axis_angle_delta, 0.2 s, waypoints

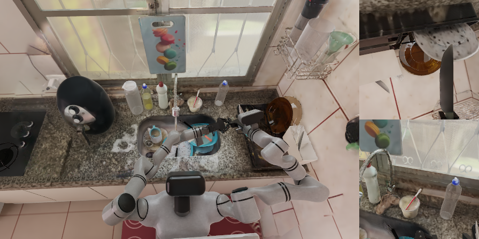R 402 -284 316, 78 17 -60, 27 -96 8, 43. L 428 -289 229, 25 -97 4, 94 25 21, 12. Camera -108 20 1150, 53 -3 -85, -5 -100 0

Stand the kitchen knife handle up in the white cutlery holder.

right position: 0.6 0.4 -1.2; rotation: 0.84 -0.46 0.30 1.1; gripper: 4.4
left position: 0.4 0.2 0.2; rotation: 0.71 -0.34 0.62 0.4; gripper: 0.0
